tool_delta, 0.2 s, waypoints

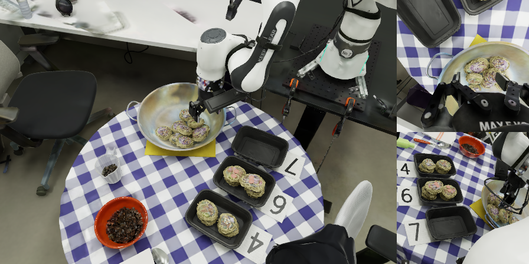R 31 828 690, -3 100 -1, -86 -3 -50, 81. Camera 958, 0 80 60, 100 0 0

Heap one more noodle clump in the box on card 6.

R460512513502500507500
